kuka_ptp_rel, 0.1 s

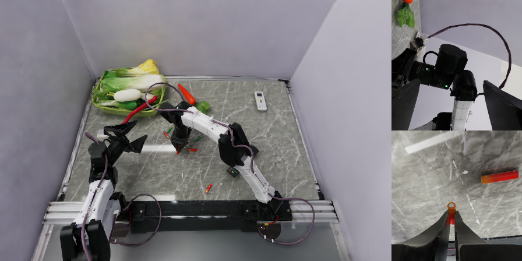R joints 49 141 127 -77 0 67, 280 70 44, 0 1 -100, -30 -95 -1, 9. L joints 9 45 11 28 34 -106, 278 229 208, 91 -42 -7, 20 27 94, 89. Camera -181 20 953, 52 -3 -85, -1 -100 2

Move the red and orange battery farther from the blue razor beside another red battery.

R: PTP_REL {A1 0.02, A2 -0.13, A3 -0.24, A4 0.12, A5 0.01, A6 0.10}
R: GRIP(0.0)
L: GRIP(89.3)
